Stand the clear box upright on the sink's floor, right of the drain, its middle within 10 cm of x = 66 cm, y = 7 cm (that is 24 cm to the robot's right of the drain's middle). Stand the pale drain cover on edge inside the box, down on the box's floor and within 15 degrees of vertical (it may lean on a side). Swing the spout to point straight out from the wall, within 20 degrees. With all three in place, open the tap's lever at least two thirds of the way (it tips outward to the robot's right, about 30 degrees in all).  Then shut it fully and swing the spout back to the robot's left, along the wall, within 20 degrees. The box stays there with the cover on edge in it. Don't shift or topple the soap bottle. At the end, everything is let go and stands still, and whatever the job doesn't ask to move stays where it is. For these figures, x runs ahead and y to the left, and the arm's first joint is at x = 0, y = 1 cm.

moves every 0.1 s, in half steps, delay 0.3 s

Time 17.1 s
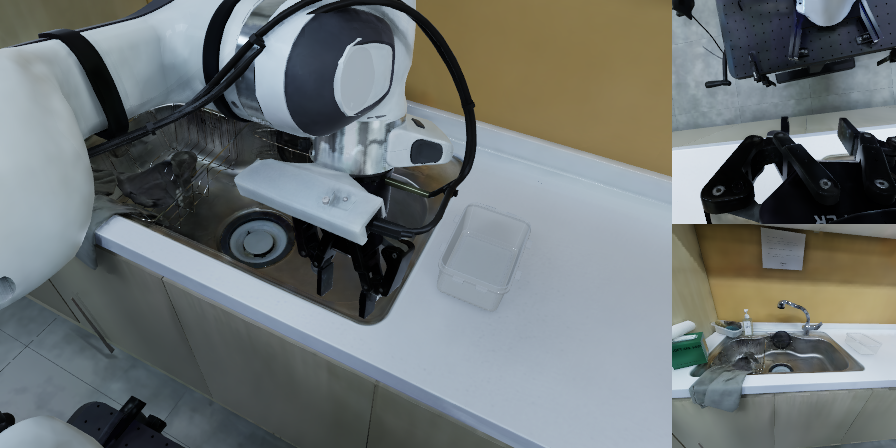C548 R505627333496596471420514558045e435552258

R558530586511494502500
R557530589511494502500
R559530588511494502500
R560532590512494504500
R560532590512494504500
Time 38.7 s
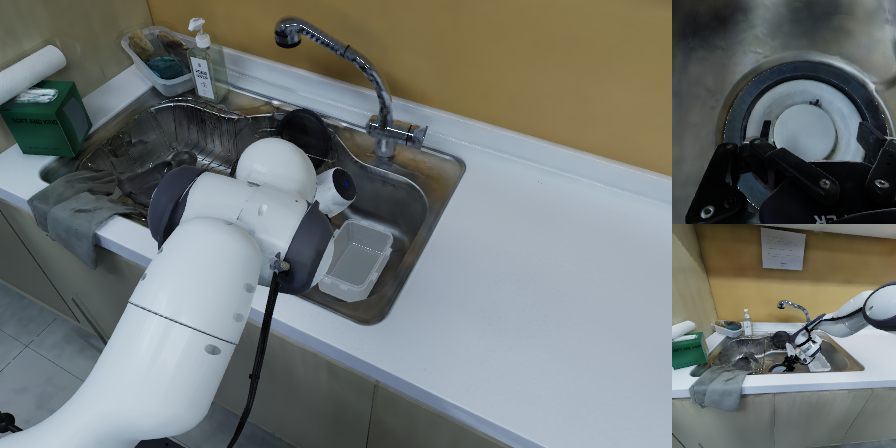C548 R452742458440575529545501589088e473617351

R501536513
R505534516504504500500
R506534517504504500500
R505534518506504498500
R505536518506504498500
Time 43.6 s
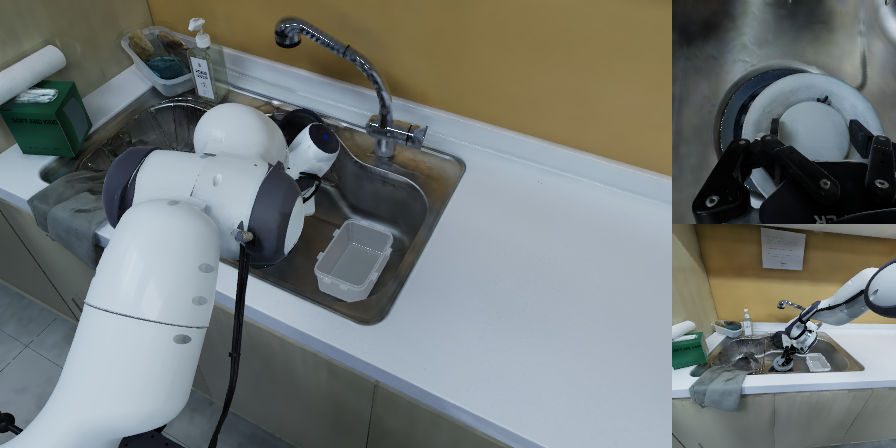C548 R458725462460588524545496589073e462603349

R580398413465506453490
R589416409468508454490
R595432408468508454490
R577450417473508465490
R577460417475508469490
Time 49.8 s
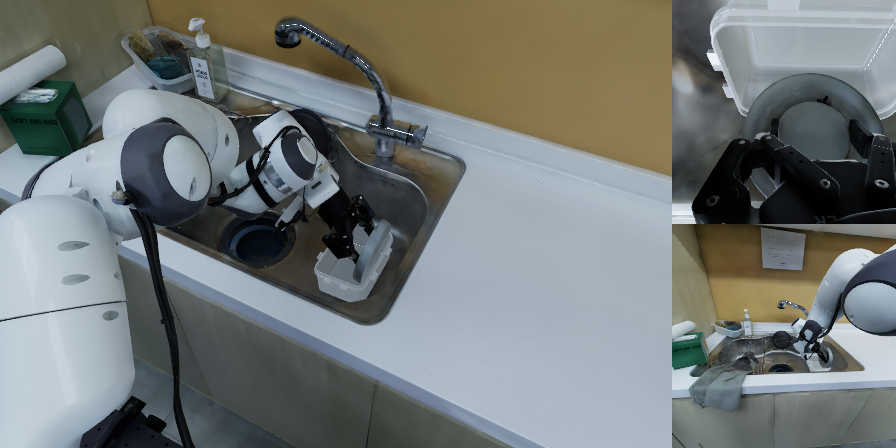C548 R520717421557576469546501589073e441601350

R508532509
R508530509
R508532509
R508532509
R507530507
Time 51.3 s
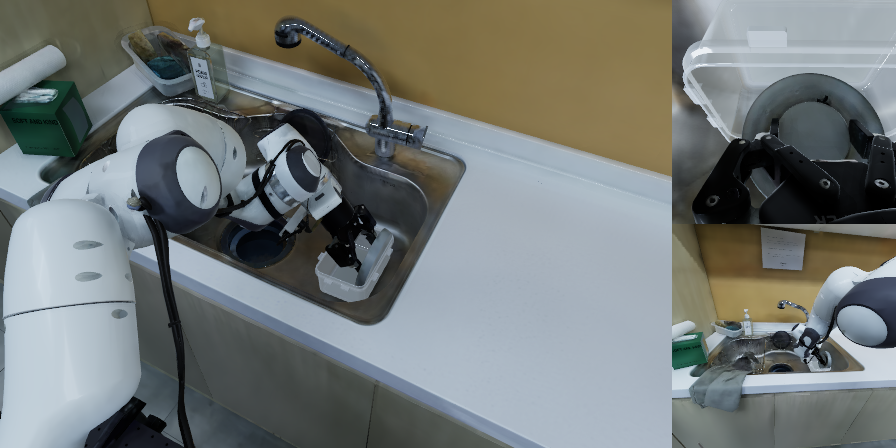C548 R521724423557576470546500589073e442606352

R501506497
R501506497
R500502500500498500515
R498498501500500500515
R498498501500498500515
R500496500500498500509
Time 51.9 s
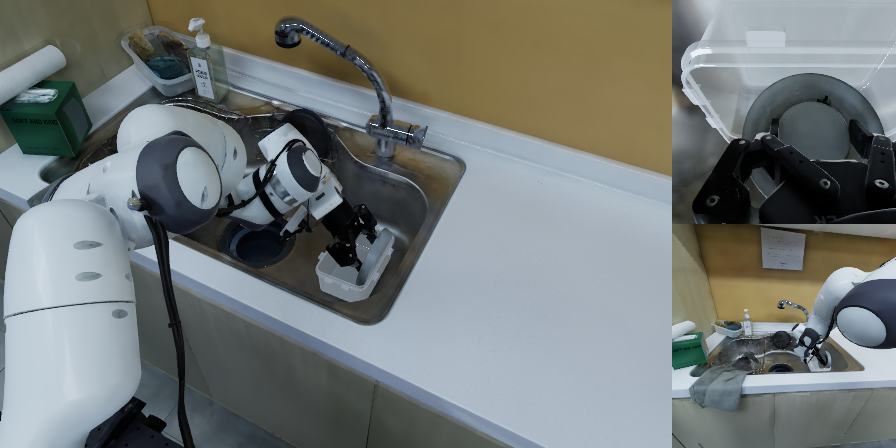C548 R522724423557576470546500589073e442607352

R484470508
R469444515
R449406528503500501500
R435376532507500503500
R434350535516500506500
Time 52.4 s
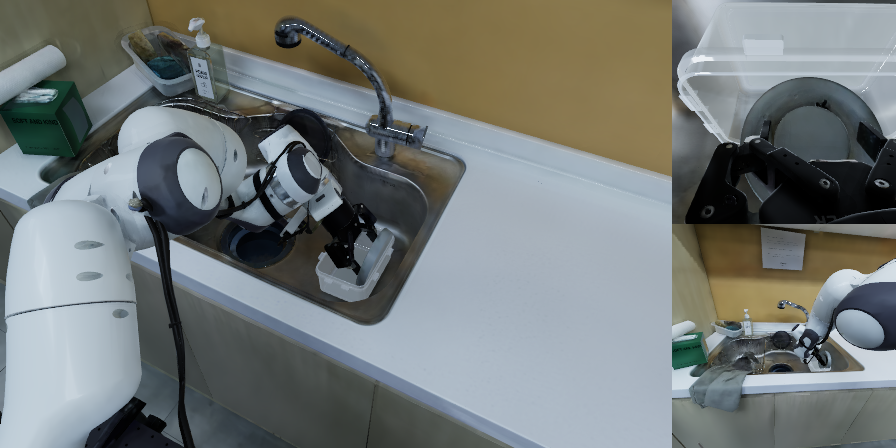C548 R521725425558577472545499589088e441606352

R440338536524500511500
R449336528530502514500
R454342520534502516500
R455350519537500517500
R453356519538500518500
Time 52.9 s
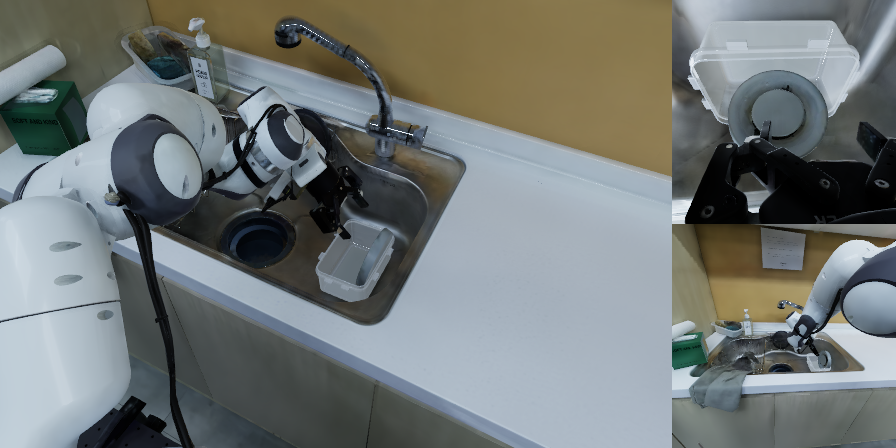C548 R513703438557580483543488589088e439596348

R448360519538500518500
R445362518538498518500
R446364520538498518500
R446366520538498518500
R447366522538498518500
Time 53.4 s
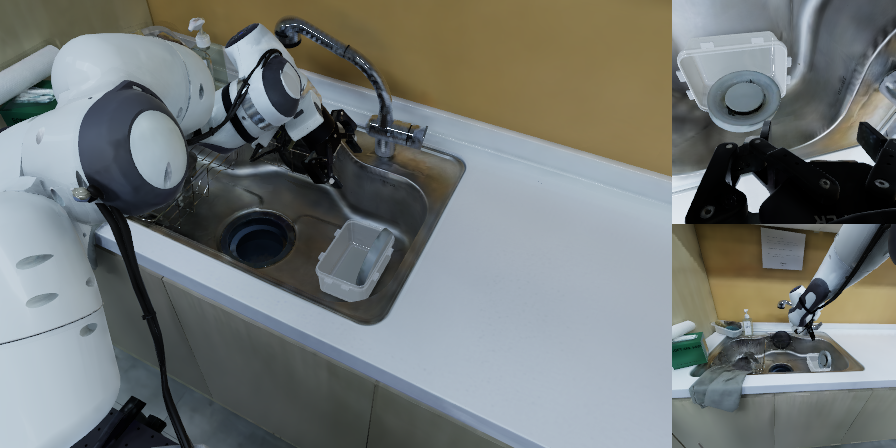C548 R508676449551586505543469585088e440581338

R446368523538498518500
R446368523538498518500
R445370526538498518500
R445370528538498518500
R444372531539496520500
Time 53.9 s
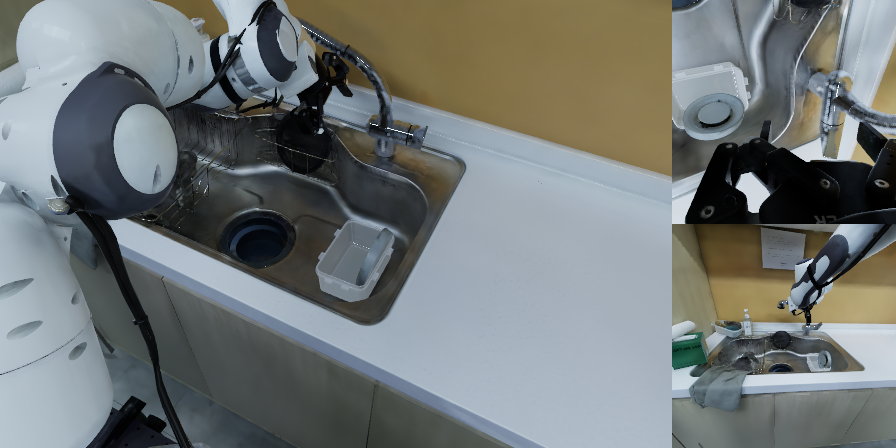C548 R502650460544585529544452576088e442571330

R456396543535496518500
R465418553529498515500
R478440562525498513500
R491470575518498510500
R501494587516498506500
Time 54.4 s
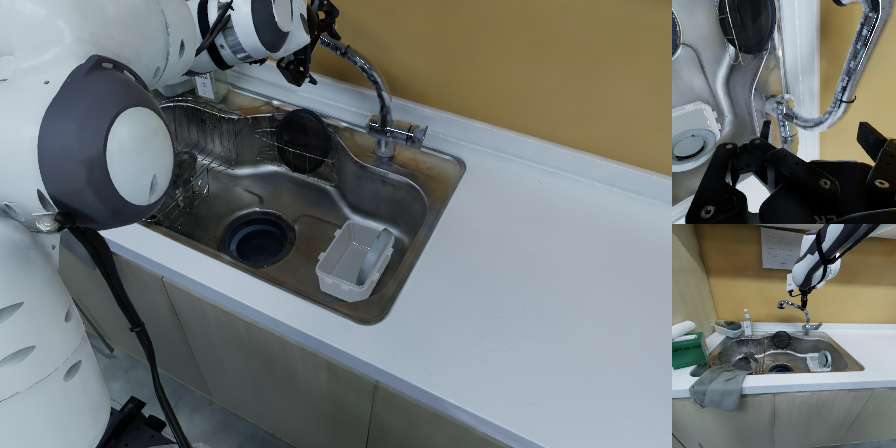C548 R496628470536579550547438563088e444567325

R507510586512498504500
R513528580508498502500
R513534568
R512532556
R509524547
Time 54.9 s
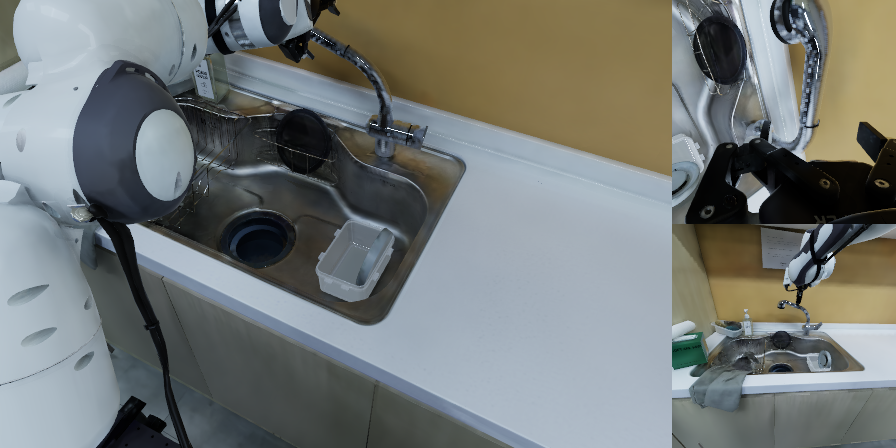C548 R496626483532575558551435556088e446572331

R505518537
R501512531
R499508524
R497504518
R496504517
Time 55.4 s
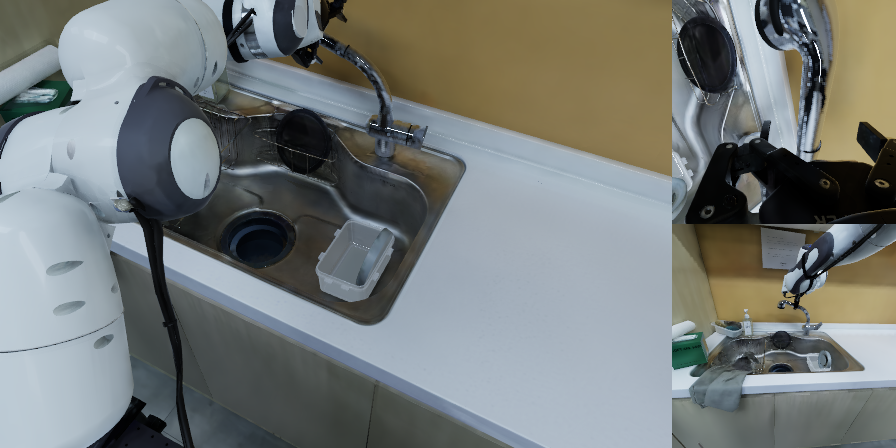C548 R500633491532574559551434555088e448581339

R495504515
R495506515
R495502510
R493498507
R492494503
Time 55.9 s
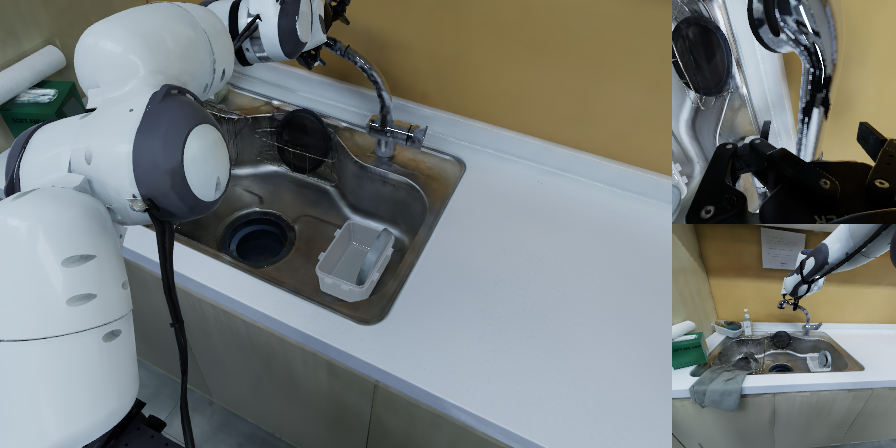C548 R501636494532574559551434555088e449584342

R489492502
R492492498
R493496497
R497500495
R498500494
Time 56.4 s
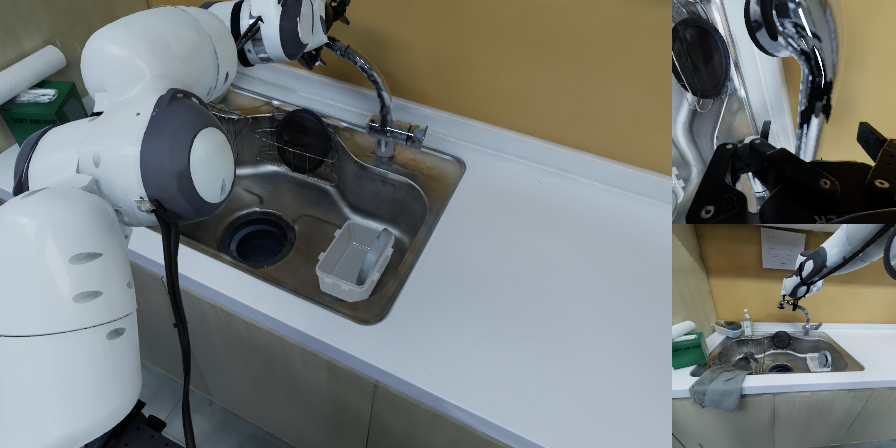C548 R500635495532573560550433555088e450586343

R498500494
R500500496
R500500496
R500498496
R500498496
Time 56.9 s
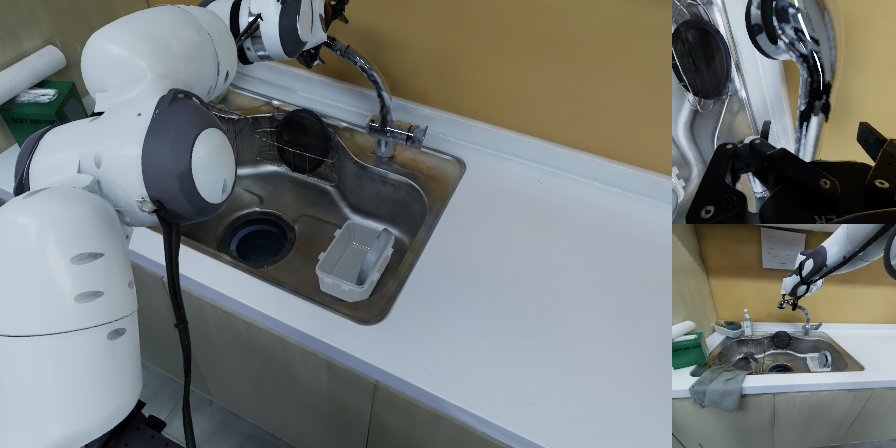C548 R500635495531574559550434556088e450586343

R498498497
hold
hold
hold
hold
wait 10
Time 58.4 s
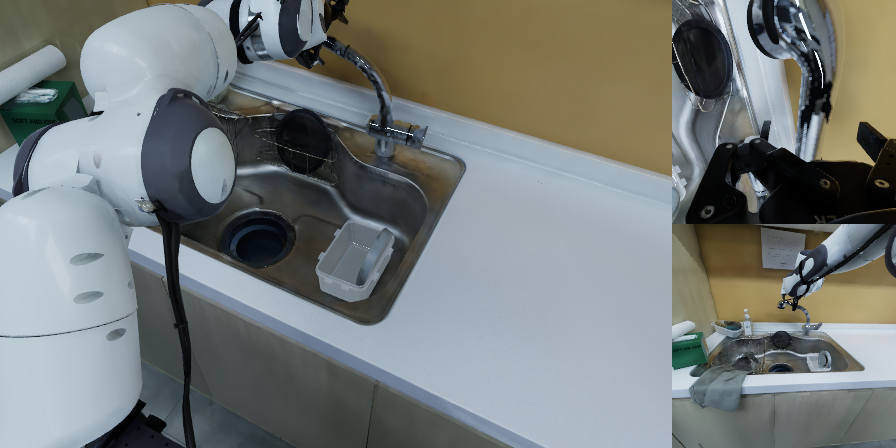C548 R500635495531574559550434556088e450585342

hold
R500500500502500499460
R501500502502500499460
R501500502502500499460
R501498502502500499460
R502498503502500499460
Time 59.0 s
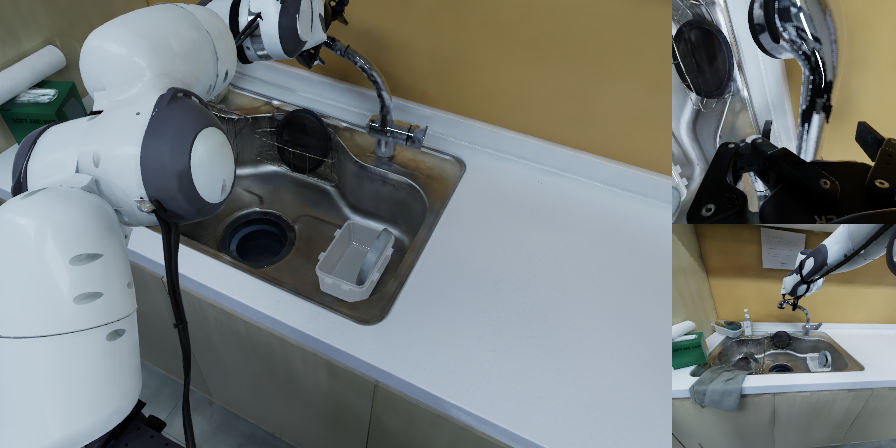C548 R500636494531575559551435556075e450585342

R502498503502500499460
R502498503502500499460
R503498501502500499465
R505496504502500499471
R505496504502500499471
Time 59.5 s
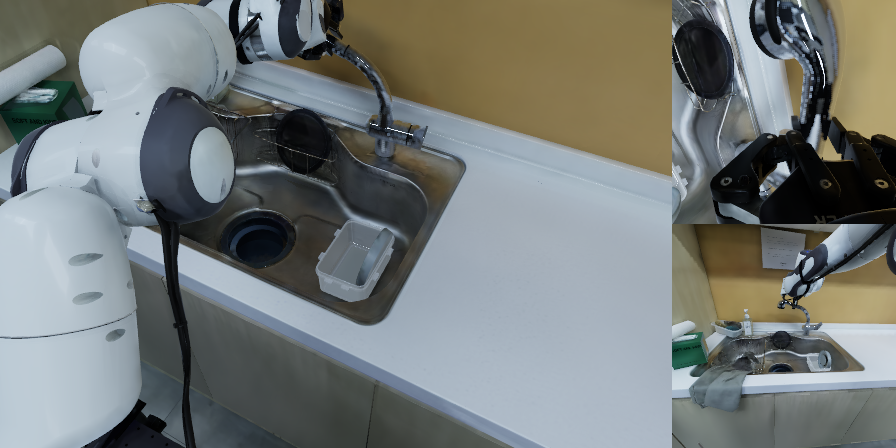C548 R499636494531575559551435556029e450585342

R505496504502500499471
R505496504
R505496504
R505496504
R505496504
R500496493501490497490
R495496484501480497490
R489498469500466496490
R482500454496456498490
R480502439493448497490
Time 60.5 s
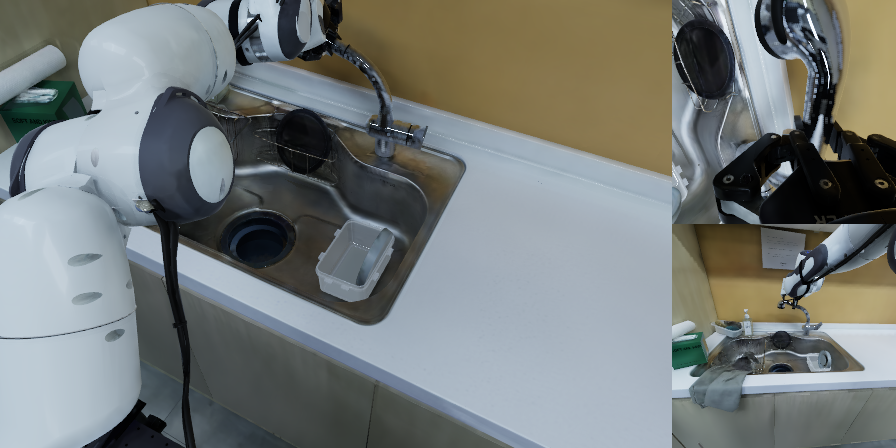C548 R499636494530574560549434557029e450584341

R481502429492446495490
R484502423492444495490
R490502421493444493490
R496502419493444493490
R502502418493444493490
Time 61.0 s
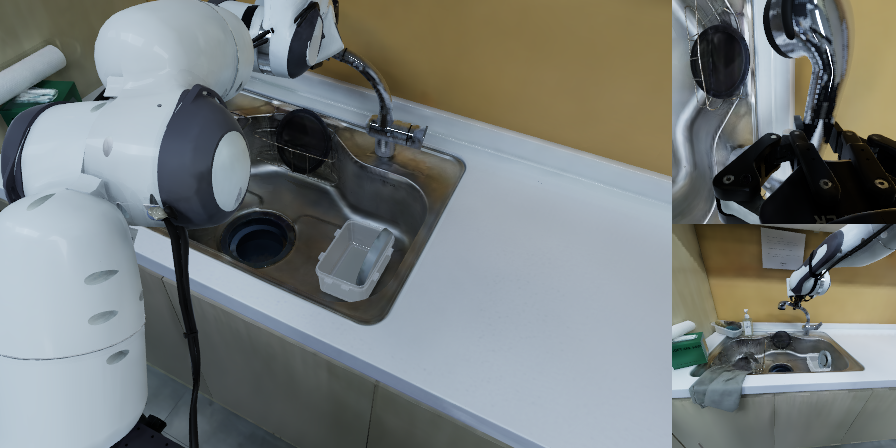C548 R496636489513573567531433568029e456577334

R509500418493444493490
R515500419493444493490
R522500419493444493490
R527500421493444493490
R533498422493444493490
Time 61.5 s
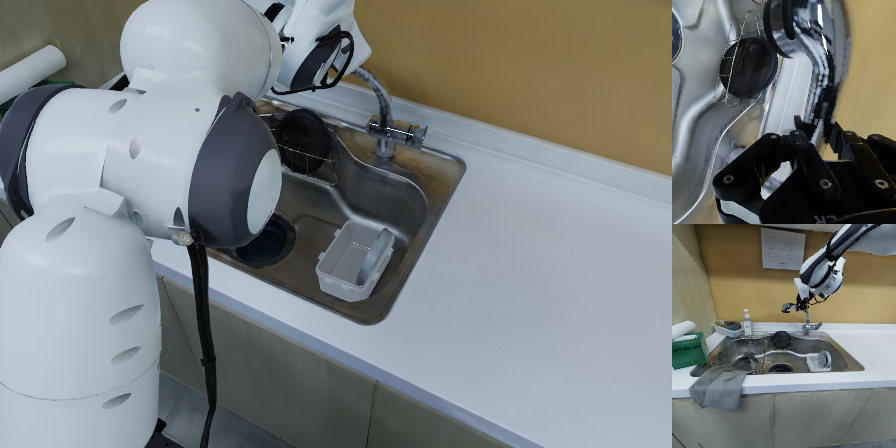C548 R494637478492574566506434575029e463570326

R538498423495444492490
R543498427496444493490
R548496431496444493490
R553496435494444494490
R554496444495448496490
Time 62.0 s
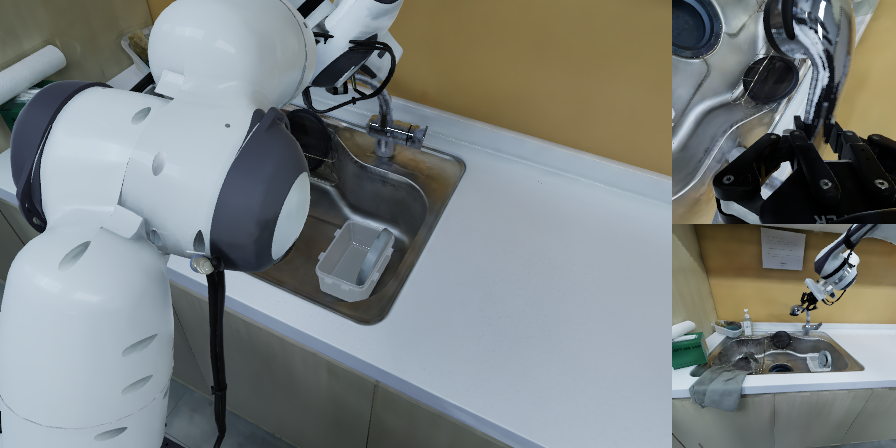C548 R496638467474576559479436573030e470568321

R548494460494460499490
R546494468496466500490
R545494474496472500490
R544494476496474500490
R544494479496476500490
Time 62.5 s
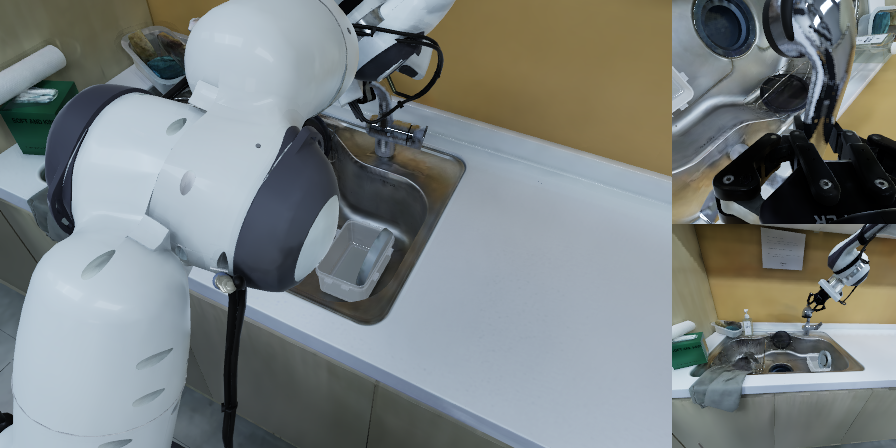C548 R501638459461578548456438565029e475569319

R540494484496480500490
R540494484496482500490
R542494485497480499490
R544494484497480499490
R541494486497484499490
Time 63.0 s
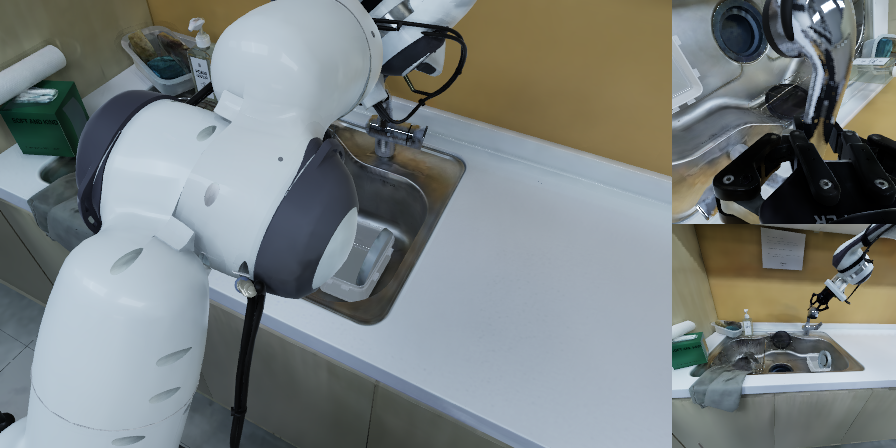C548 R503638456455579542448439559029e478572321

R537494491497490499490
R533494496498494501490
R531494497
R531494497
R531494497
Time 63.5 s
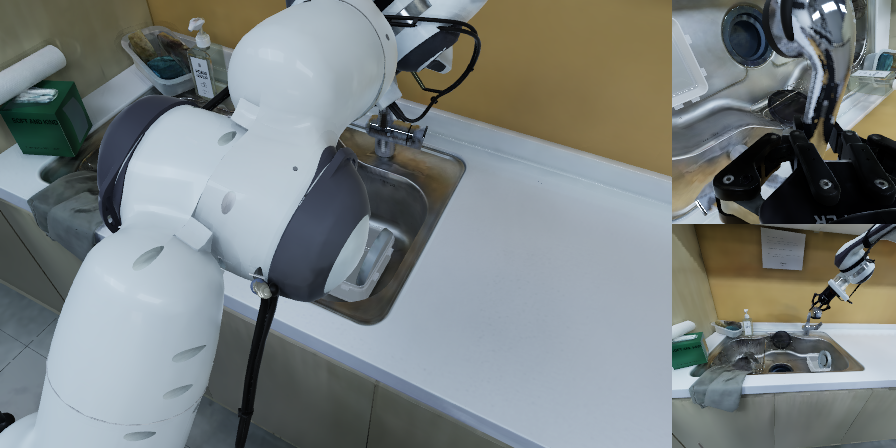C548 R505638454452579538444439556029e481574322

R531494497
R531494497
R529494498
R529494498
R529494498
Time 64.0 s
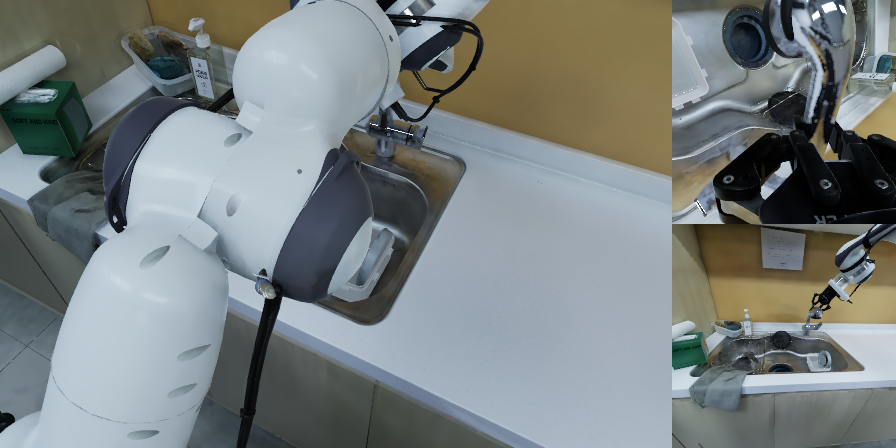C548 R505638454451579537443439555029e481575322

R516496499500500500521
R500500500500500500521
R514476489500500500521
R529454479500500500514
R554450470506498491500
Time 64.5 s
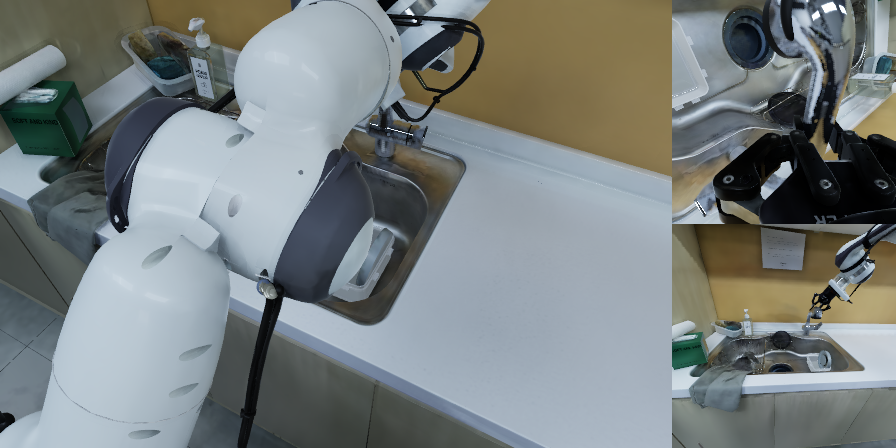C548 R505638454451579537443439555036e482575322

R573454462510494482500
R564468466510492482500
R565496472513490475500
R568520480518488469500
R551526486514492474500
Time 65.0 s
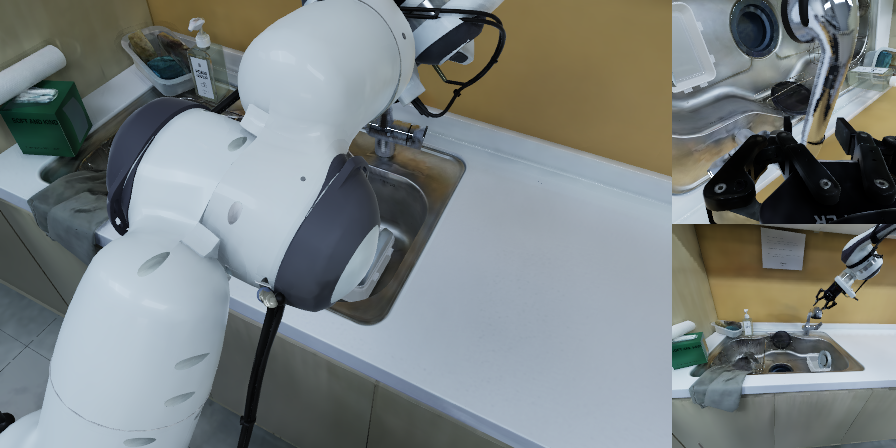C548 R515632450456580541438440551050e483574320

R554534484515492471500
R562536482517490468500
R549526480513492472500
R557528478514492470500
R564530478519490466500
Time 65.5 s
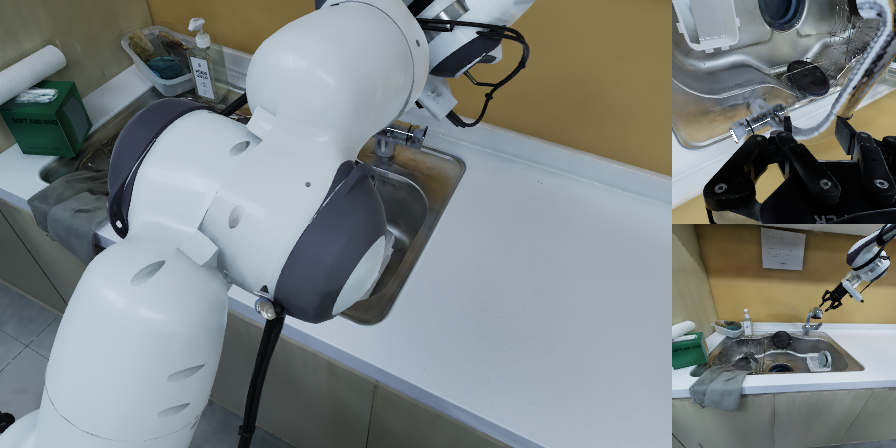C548 R527636450466581548425446539050e484572317

R549522480513492472500
R552528481517492470500
R555530486520490468500
R540522488518492476500
R527534502516494480500
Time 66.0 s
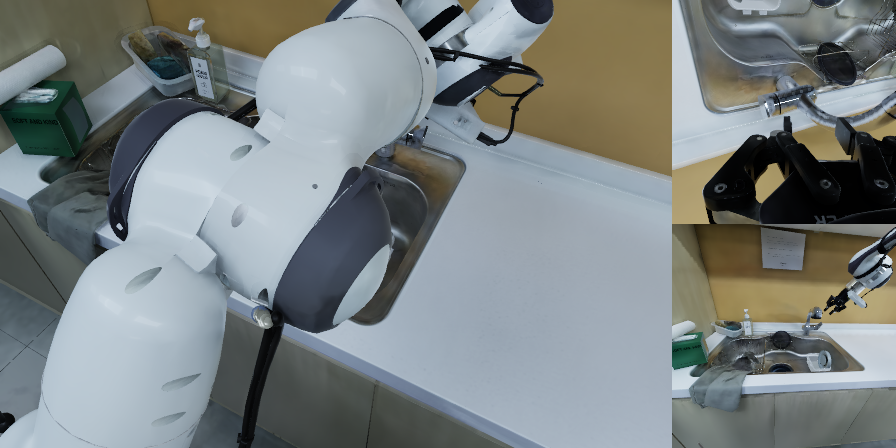C548 R540642448479581555414458528050e485572315

R520538516515494483500
R513542527515494483500
R511544531512494485500
R509534525509496492500
R506526525508498495500
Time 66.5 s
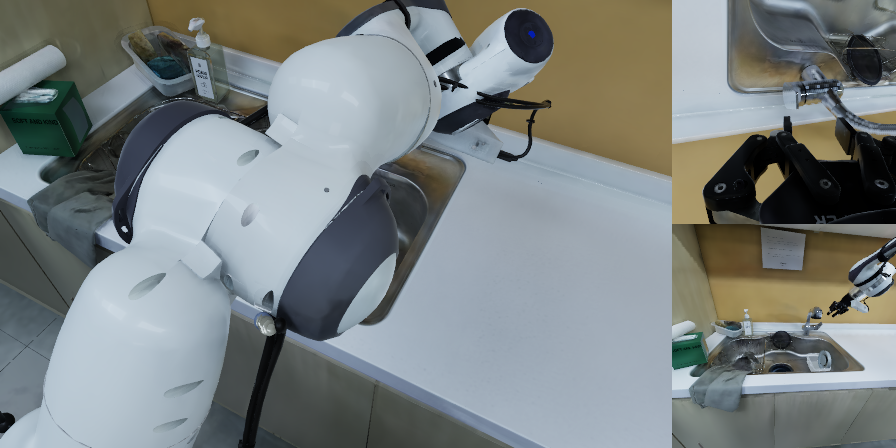C548 R547648448489578562406471520050e486572315

R503518524508500497500
R500514526508500497500
R500514526506500498500
R500514526506500498500
R500514526506502498500
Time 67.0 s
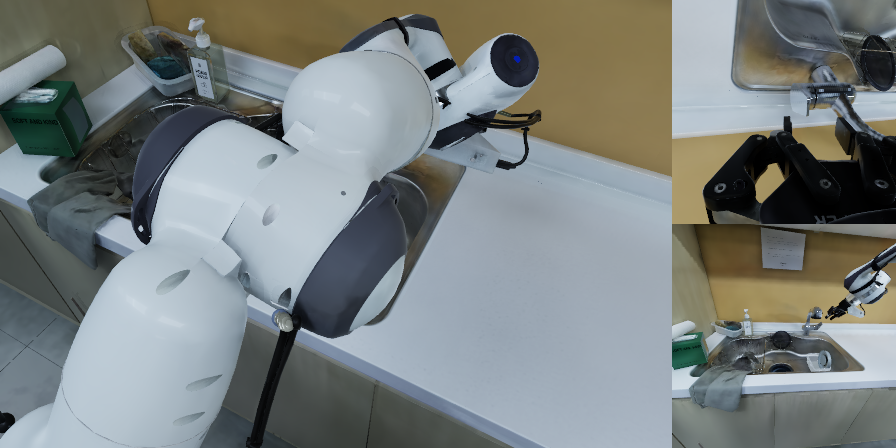C548 R548654451491576564404476516050e488575317

R501514528506502498500
R500512526
R499508524
R501502521
R502498518
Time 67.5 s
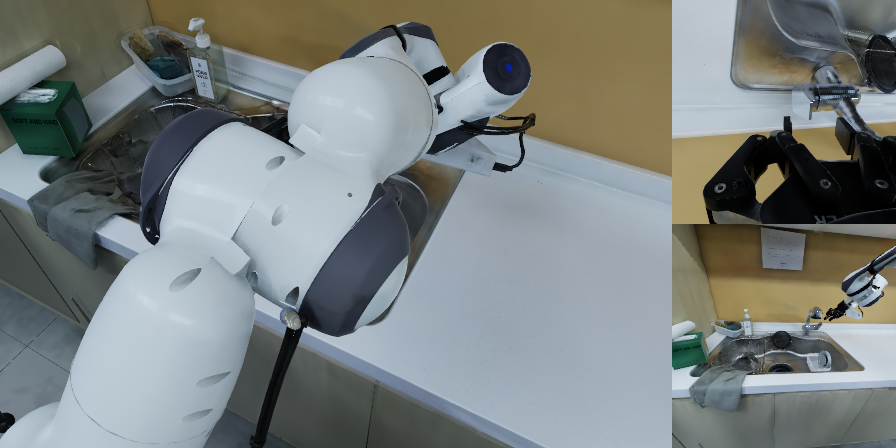C548 R548657453493576565404477516050e489576318

R502496518
R502496518
R501498516
R500500512
R502502506
hold
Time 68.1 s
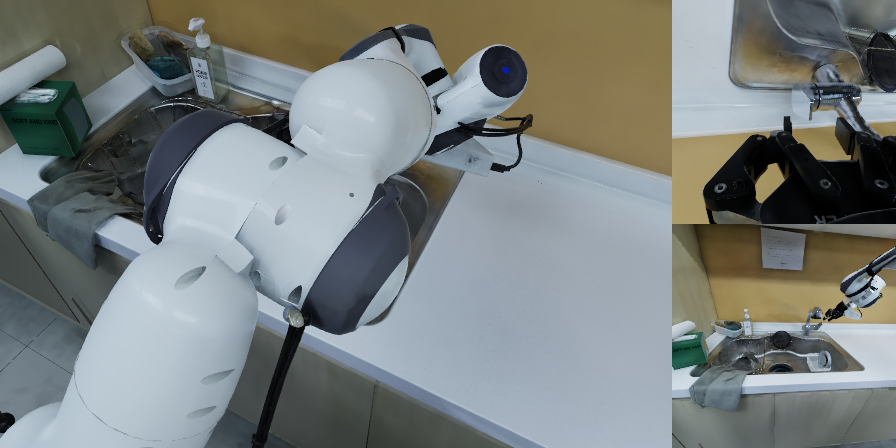C548 R548657455493575566404477516050e489577319

hold
hold
hold
hold
R498514511
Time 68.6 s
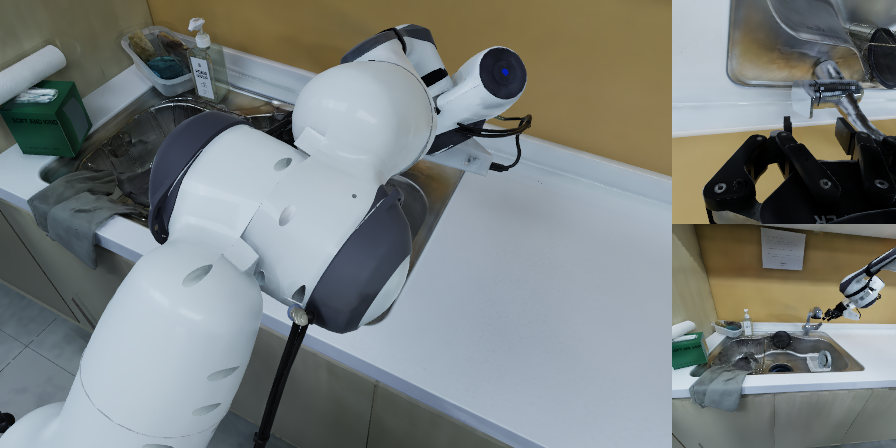C548 R548657456493574566404476516050e489579320

R496530524
R496540534
R498546537
R500542533
R505532526
R507524522
R508518516
R507516515
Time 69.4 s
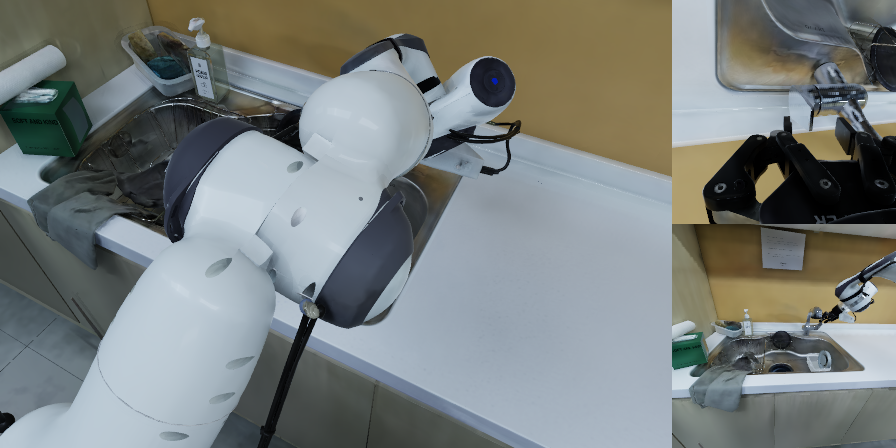C548 R546664461492574567404475516050e491583323

R507518515
R506518513
R506518513
R505514508
R506510506
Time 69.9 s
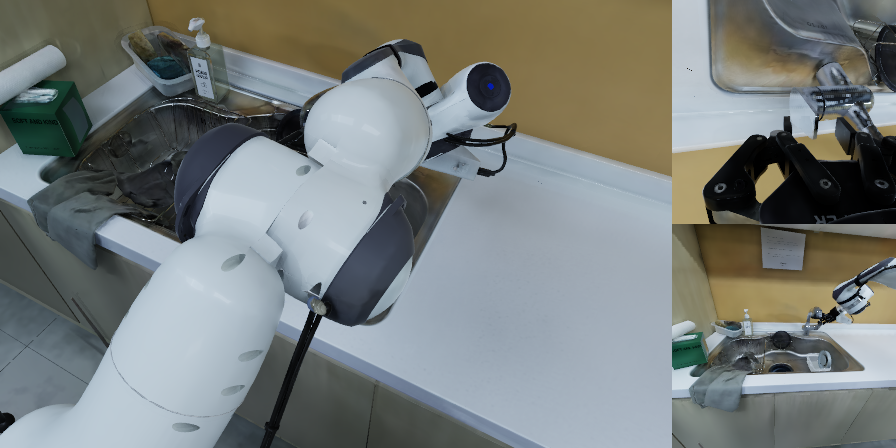C548 R546667464492574567404475515050e491586326

R507506503
R507504500
R506504498
R506504498
R504504500
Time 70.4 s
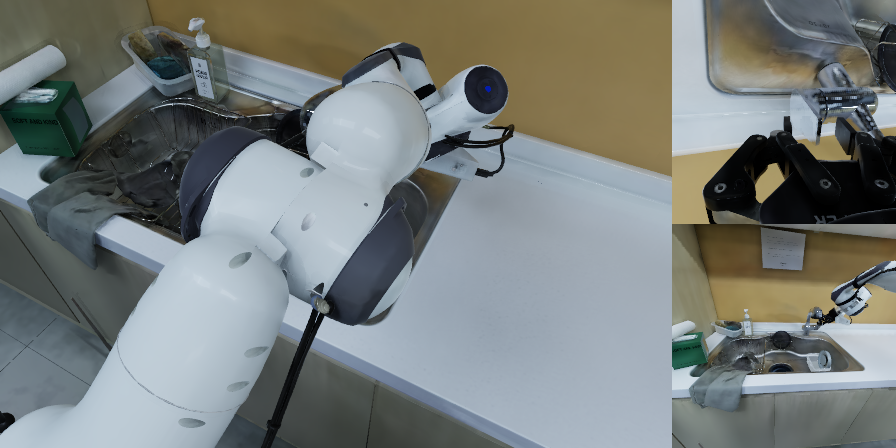C548 R546668465492573567404475515050e492588327

hold
hold
hold
hold
hold
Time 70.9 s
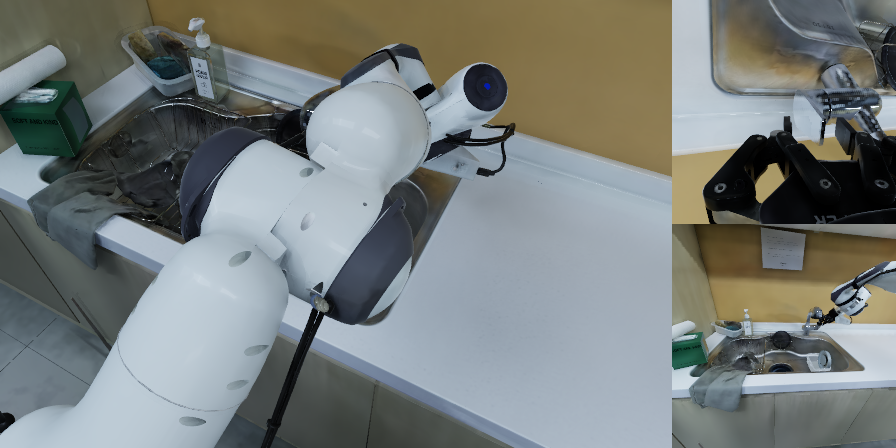C548 R547669465493575566404477516050e491588327

R499498498501498502460
R499500498501498502460
R499500498501498502460
R499500498501498502463
R499498498501498502473
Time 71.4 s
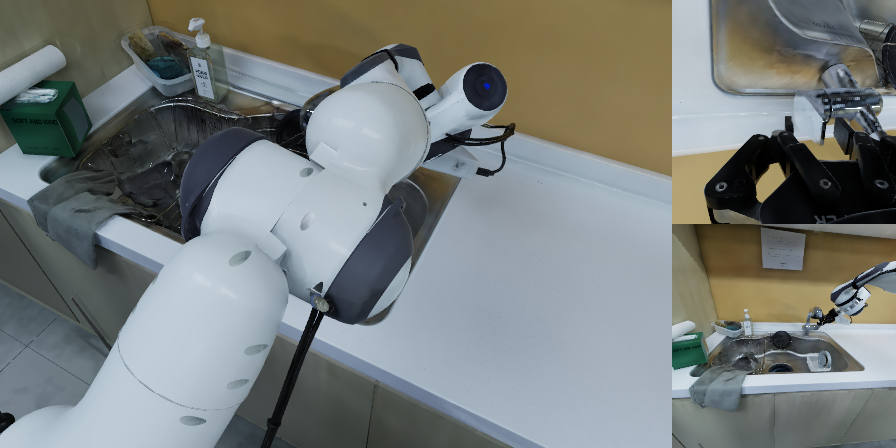C548 R547669465493575566404477516037e492588327

R499498498500498500483
R497496499500498500491
R490492499500498500493
R486490497500496500494
R486490497500496500494
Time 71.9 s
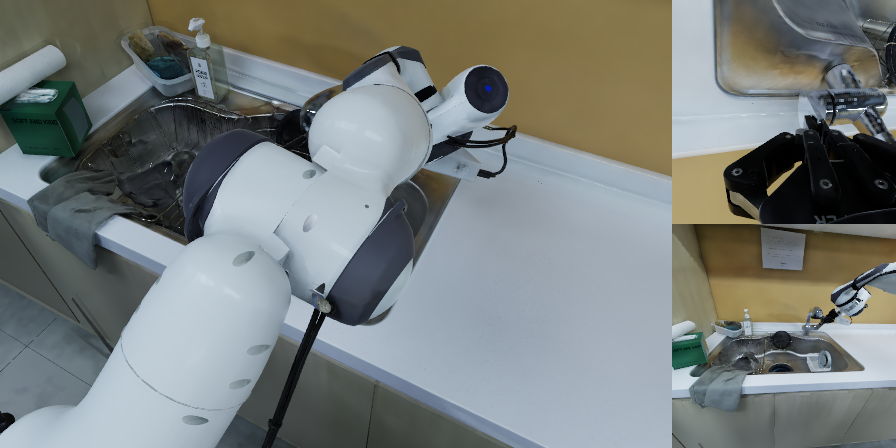C548 R549670465494574567404476517006e492589328

R486490497
R486490497
R486490497
R486490497
R492494498502492506495
R494496499503486512494
R500500500509480521494
R504502500510474527494
R508504502512472530494
R508506502512470530494
R506504501509476525494
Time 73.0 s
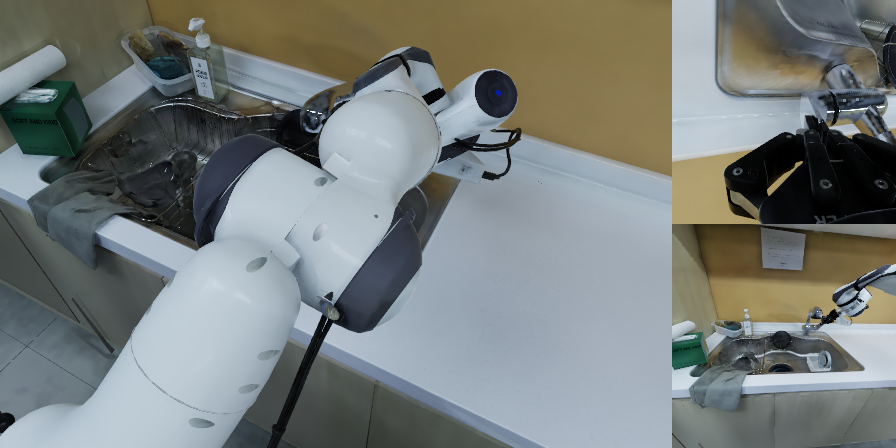C548 R550671465487572568405472512006e495593327

R506504501511478524494
R507504500511478524494
R507504500510480522494
R508504502510480522494
R508506502510480522494
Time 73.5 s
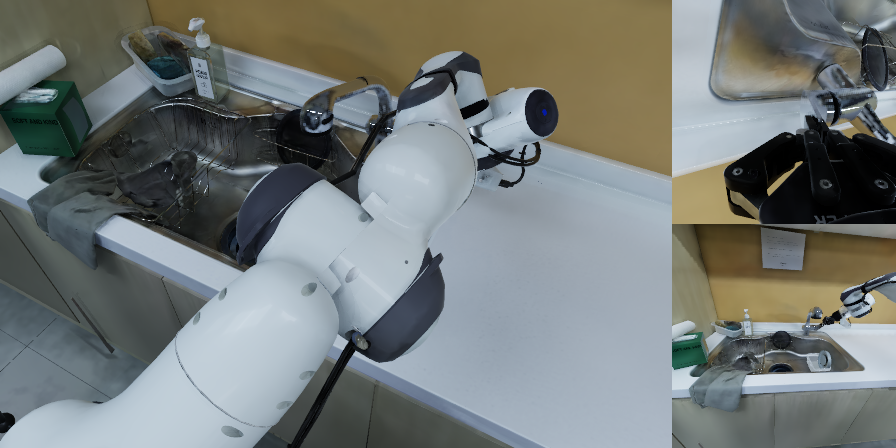C548 R551672466469566569409459498006e502604327

R506504501507484519494
R504500500506488513494
R502498499503492508494
R503500498502496506493
hold
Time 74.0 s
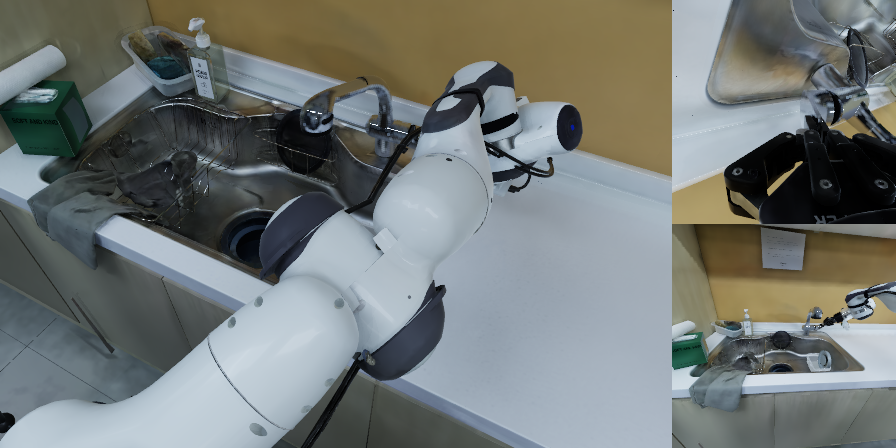C548 R552673467457559568414451488007e504615330

hold
hold
hold
hold
hold
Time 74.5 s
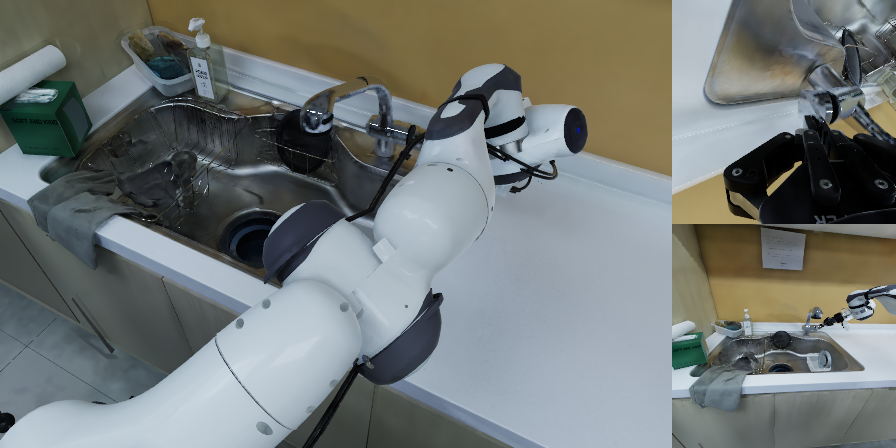C548 R552673467455558568414450486008e505619331

hold
hold
hold
hold
hold
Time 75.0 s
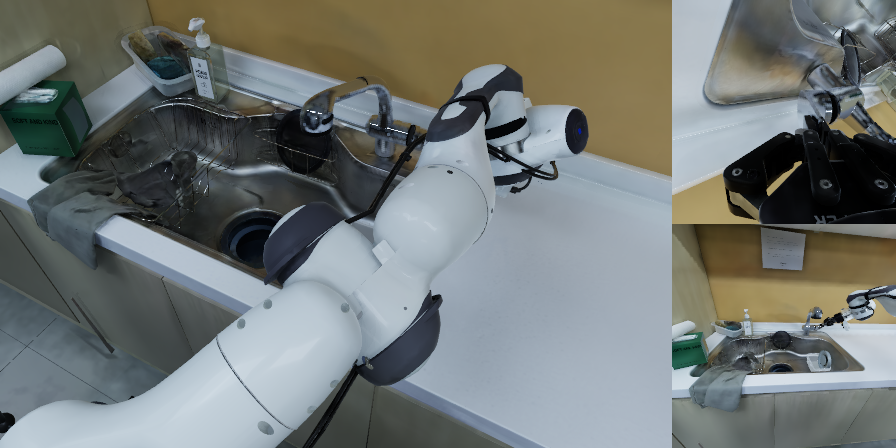C548 R552673467455558568415450486008e504620331

hold
hold
hold
hold
hold
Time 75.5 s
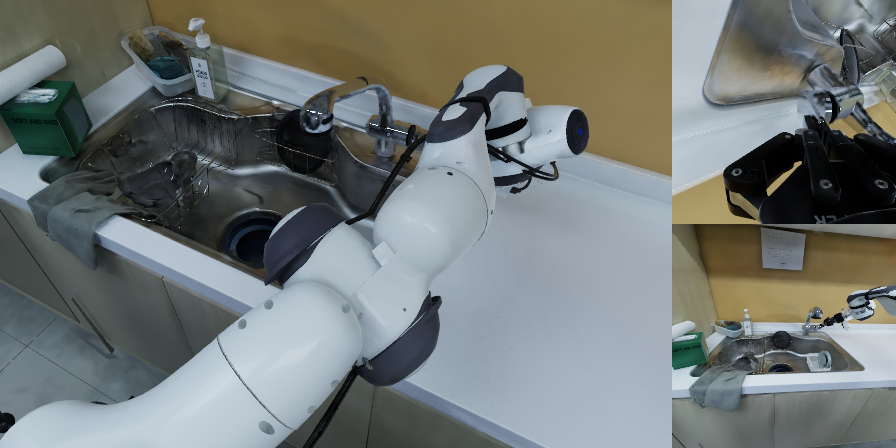C548 R552673467454557568415449486008e504620331

hold
R498494497496508493492
R491490494493514485492
R483484492489522476492
R475476490485530469493
R465470487483534463494
R456466488482536461495
R450464489483538459495
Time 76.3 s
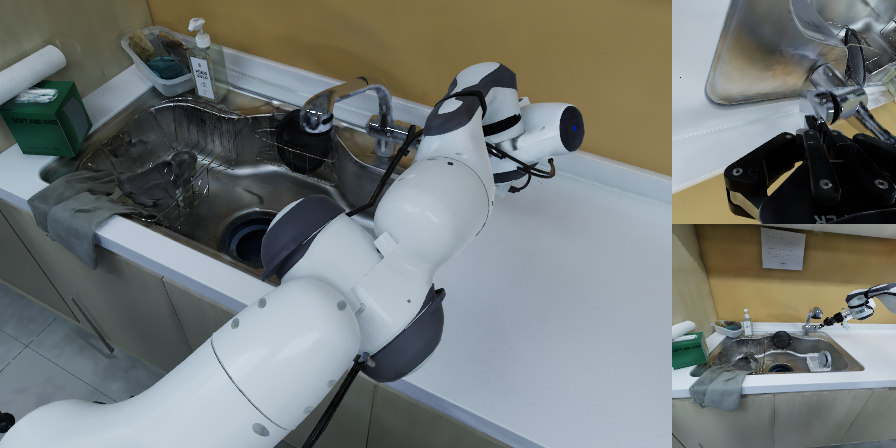C548 R552673467461562568412453492006e503612329

R445466492484536460494
R449470495488528470494
R448472497491524475494
R447474499493522478494
R446474501493520478494
